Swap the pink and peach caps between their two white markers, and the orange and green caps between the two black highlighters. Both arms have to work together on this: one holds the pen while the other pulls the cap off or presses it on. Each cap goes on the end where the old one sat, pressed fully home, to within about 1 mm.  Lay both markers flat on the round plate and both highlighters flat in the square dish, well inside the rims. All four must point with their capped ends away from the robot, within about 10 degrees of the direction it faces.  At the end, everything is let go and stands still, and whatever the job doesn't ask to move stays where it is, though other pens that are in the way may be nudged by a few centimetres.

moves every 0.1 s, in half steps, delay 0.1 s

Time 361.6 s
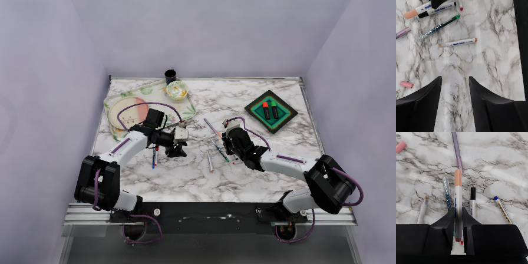C560 R538723368465560572589498546013 L496714354585553500500500400045

R453440489517432517490
R453438487519432517490
R453438487521432516490
R453440483521430516490
R454442481519430517490
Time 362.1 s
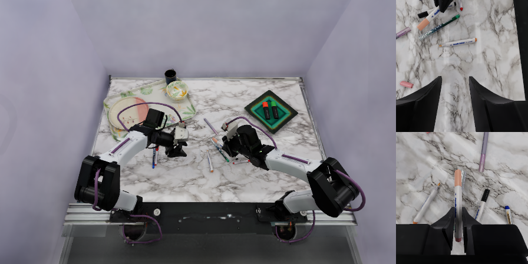C560 R535724364442561554569502572013 L496714354585553500500500400045

R458444481519430515490 L508502499
R458444481517430515490 L516504501
R457444483517430515490 L530510502
R455438489519434517490 L540512503
R460436497521446518490 L538514501
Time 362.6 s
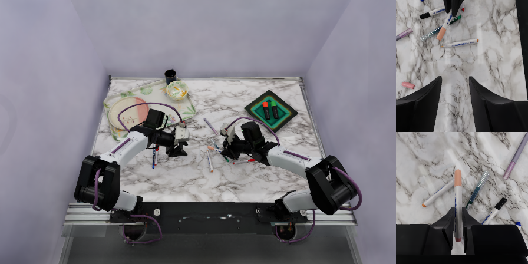C560 R532725358426560529541507591013 L497714354585552501500501400045

R464438499521452516490 L534514503
R468440502519458517490 L529514506
R468440506519460517490 L528514504
R471440508519464517490 L528514502
R473442510519472517490 L522512502
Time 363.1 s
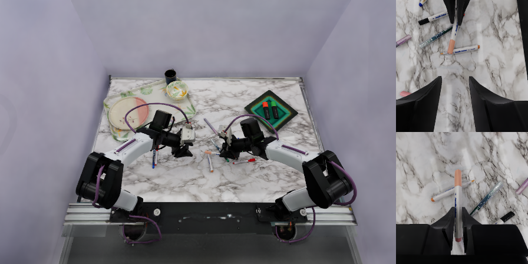C560 R529724354419558510518508598012 L503716355585552501500501400045

R473444510519472517490 L522510502
R473444510517470517490 L522510500
R473444512517470517490 L522510500
R473444512517472517490 L518510499
R475444510517476517490 L512508499
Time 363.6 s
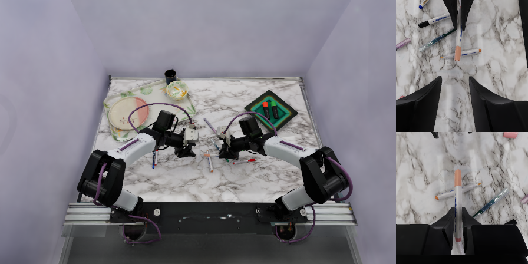C560 R528724353418558501508509599012 L506717355585552501500501400045

R477446512517480517490 L510508499
R477446518517484517490 L508508497
R477446520517488517490 L508508497
R478444522517490517490 L508508495
R478444524517492517490 L508506495
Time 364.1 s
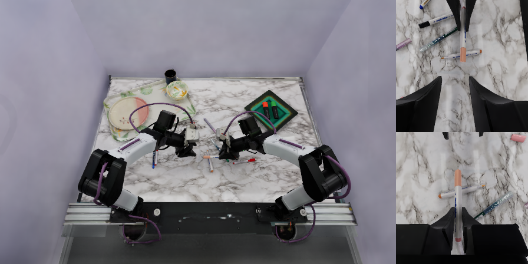C560 R528724351418557496502508600012 L506717355585552501501501400045

R480448522515492515490 L504504498
R487462513511494511490
R492476507509496507490
R496488500
R498494500
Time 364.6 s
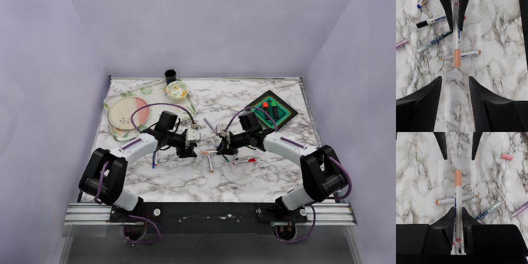C560 R525718354415552496497503600012 L507718355585553501501500400045

hold
hold
hold
R500504502
R502504500
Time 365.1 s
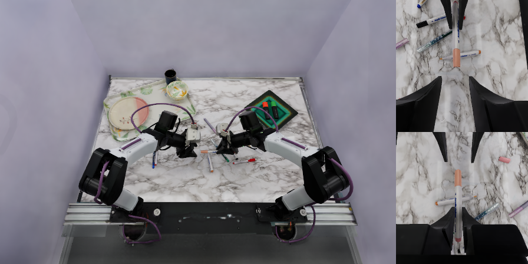C560 R525716354414551497497501600012 L507718355585553501501500400045

R502506500
R502506498
R502506498
R502506498
R504506498
R504506498 L506500500
R504506498 L510500499
R502506498 L524498500
R502506498 L534498499
R502506498 L534498501
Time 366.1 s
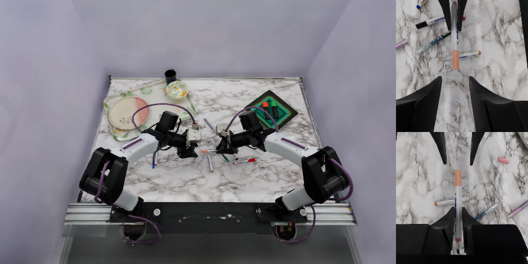C560 R525716354414551497497500600012 L508719354585553500500500400045

R502504498 L531494506
R502504500 L527490510504494498500
L527486512504496498500
L527486512504496498500
L523488510
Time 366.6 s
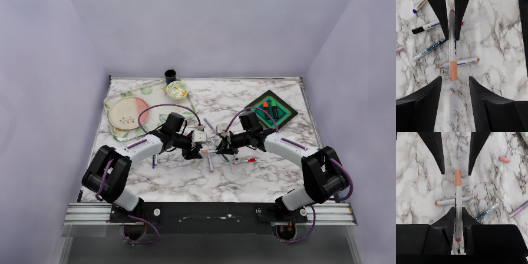C560 R525717354414551497497501600012 L513720353584554500500499400045

L523486512
L525482512504498498500
L521482512506498498500
L519480515506498496500
L515478517508498495500
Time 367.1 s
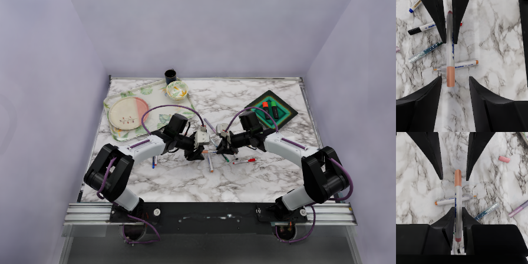C560 R525717354414551497497501600012 L515721353584555499501497400045

L513478515506498496500
L511480513506498496500
L511480513506498496500
L511480511506500498500
L509482509
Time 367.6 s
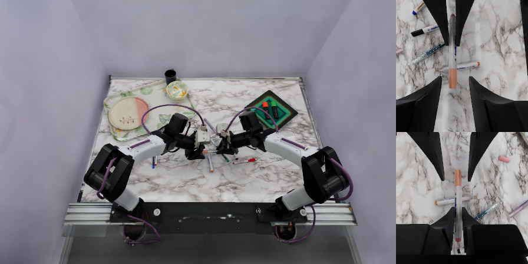C560 R525717354414551497497501600012 L516720354584554501502499400045

L504488506
hold
L498504496
L498504496
L498504496
L498504496
L498504496
L498504496
L498504496
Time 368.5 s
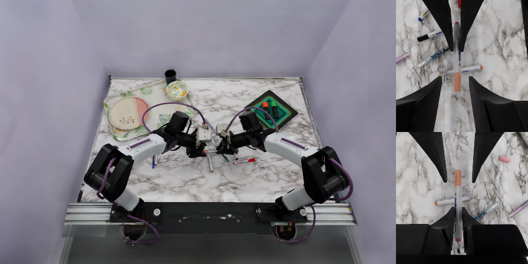C560 R525717354414551497497501600012 L517718355585553502502501400045

L498502498
hold
L498502498500500500460
L500500500500500500460
L500500500500500498467
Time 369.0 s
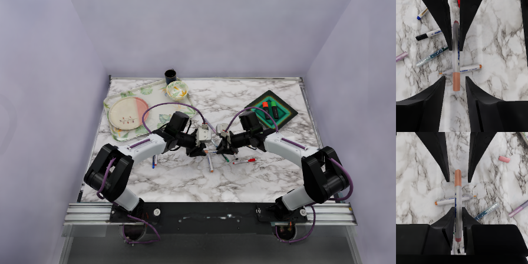C560 R525717354414551497497501600012 L517718355585553501502500400022

L500500500500500498489
L500500500500500498489
L500500500500500500489
L498500500
R502500498498502498490
L496500500500498500490
R504500498 L496500500498496502490
R506500500498504498490 L494502500
R506500500498504496490 L494502500
R506500498498504496490 L492502501
R506500498498504496490 L492502501498494502490
R508500499496506496490 L490502501498494504490
R510500499496506494490 L490502501496494504490
R510500499498506494490 L488502501496494504490
R510500499498504494490 L488502501496494506490
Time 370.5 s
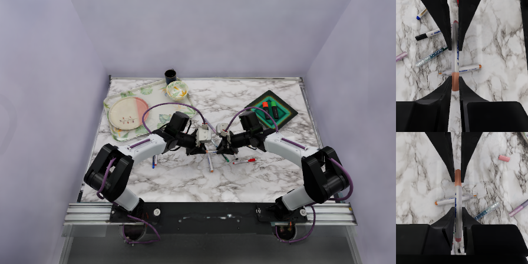C560 R525717354414551498498502600012 L517718355585553501502500400011

R510500499498506494490 L486502501496494506490
R512500499498506494490 L486502499496494506490
R512498501497506492490 L482502501495492508490
R514500501497506492490 L482502499495492508490
R514500503497506492490 L478502502495490508490
R514498503497506492490 L476502502495490510490
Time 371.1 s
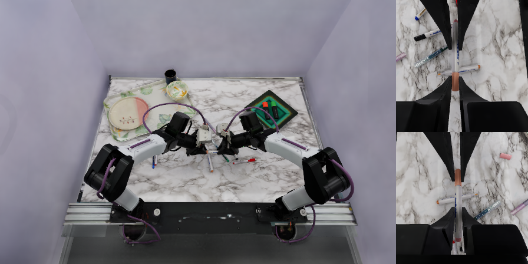C560 R526717354415552497499503600012 L517718354585553501501500400011

R514498505497506492490 L474502502493490511490
R516498505497506492490 L474504502493488513490
R514500505499506492490 L474504504493488513490
R509494511504506496490 L482494505498492506490
R497486512506502502490 L488488507500494502490
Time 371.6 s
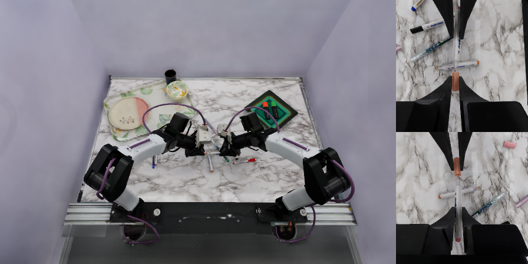C560 R529719353418557498502507600012 L515720353582557501503497400011

R493482513508500505490 L493484509
R491480513508498505490 L495486508
R493482513508498505490 L498490506
R493484511506498506490 L500492504
R493488509506498506490 L502494504
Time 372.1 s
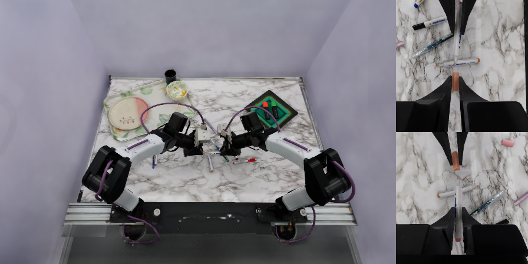C560 R529718353418558499503506600012 L513719354581558503506497400011

R494492506504498504490 L502496502
R494494504 L502496502
R496496502
R496498500
hold
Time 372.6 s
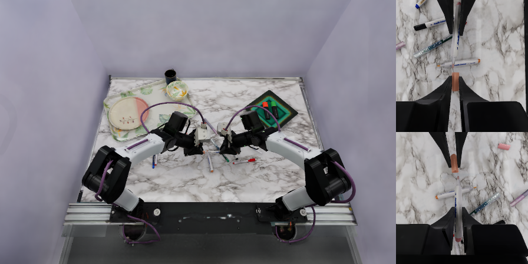C560 R529717355418557500503504600012 L514719354581558503506497400011

hold
hold
hold
hold
L496500500
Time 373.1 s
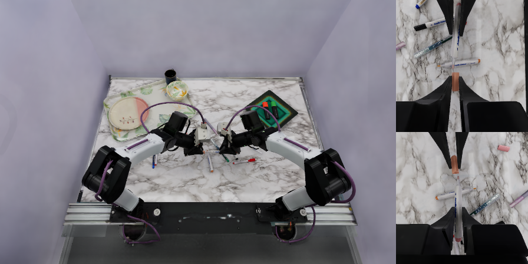C560 R528717354417556500503504600012 L514719354581558503506497400011

L490500501
L480500501500494500490
L470502502500490500490
L462506505498482500490
L452514506496474502490
L453520514496464502490
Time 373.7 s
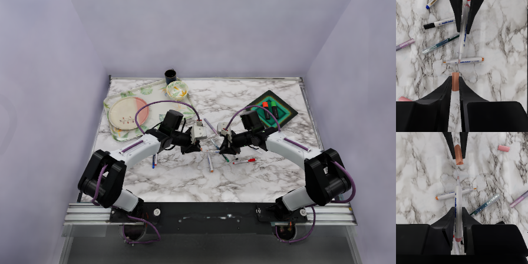C560 R528717354417556500503504600012 L510716357582557509512499401011

L455520521498456500490
L460516529500450500490
L461514537500446500490
L461510541500442500490
L457512543502440498490
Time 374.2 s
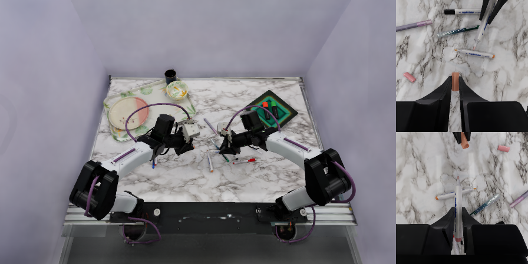C560 R528717354417556500503504600012 L501717361576557530537498407011

L455512541502440498490
L455512543502440500490
L455510545502438500490
L453510544502438500490
L451512542504438500490
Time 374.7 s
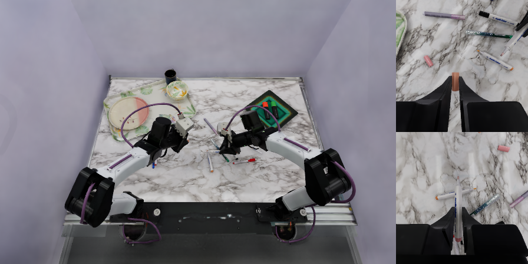C560 R528717354417556500503504600012 L493716368562557554567499425011

L453512538504438500490
L457510537504440500490
L457510535504440500490
L455510535504440500490
L455510535504440502490
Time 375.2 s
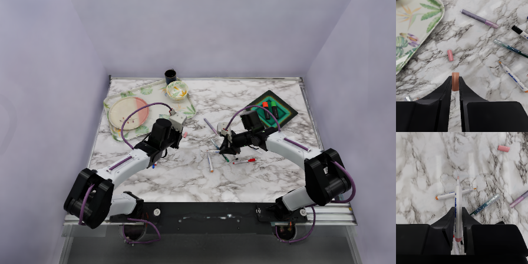C560 R528717354417556500503504600012 L484716375537556574589500455011

L455512537504440502490
L457512539504438504490
L459510541506442504490
L461510539506444502490
L466530531506452502490
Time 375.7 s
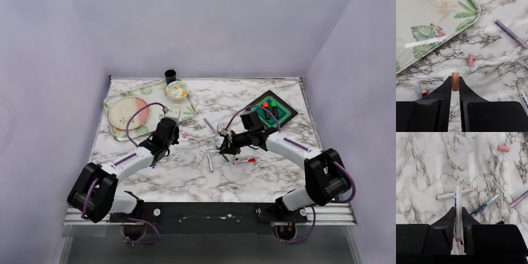C560 R528717354417556500503504600012 L476717380510556582599502486011

L472544524506460502490
L481566517506472504490
L489578511506480502490
L492568503504486504490
L496564500504492502490
